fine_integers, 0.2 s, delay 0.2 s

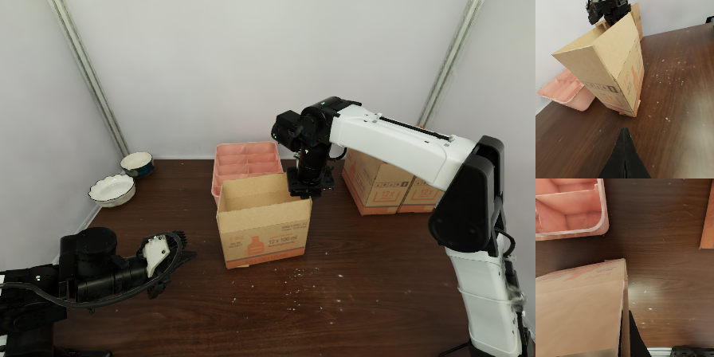R 326 -99 152, 17 0 -99, 6 -100 1, 2. L 177 158 124, 56 -73 -38, -82 -47 -32, 0. Camera -113 -14 582, 77 2 -64, 2 -100 0
32633,-9885,15216,31217,1015,2647,193,17700,15779,12448,19185,-14045,15323,0

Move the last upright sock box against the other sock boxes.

32471,-10072,18565,31180,883,2502,0,17705,15786,12443,19194,-14027,15316,0
